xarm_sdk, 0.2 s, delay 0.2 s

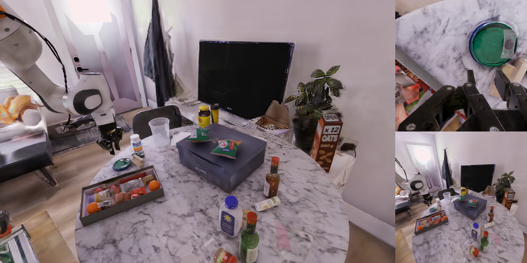R 452 357 121, 1 4 -100, 93 35 2, 32. Camera 150 -427 588, 66 59 -47, 64 -76 -6
arm.set_servo_cartesian([452.3, 357.1, 121.1, 178.8, -2.2, 110.8])
arm.set_gripper_position(308)

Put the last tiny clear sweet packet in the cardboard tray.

arm.set_servo_cartesian([498.8, 401.4, 85.9, 180.1, 0.1, 99.5])
